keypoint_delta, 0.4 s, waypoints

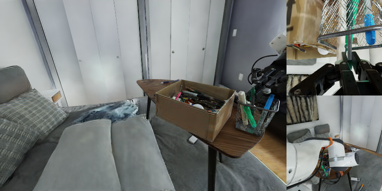R 337 197 390, -80 54 -27, 32 0 -95, 13. Camera 332, -3 43 90, 100 6 0

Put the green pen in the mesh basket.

R499498499505500488496500514
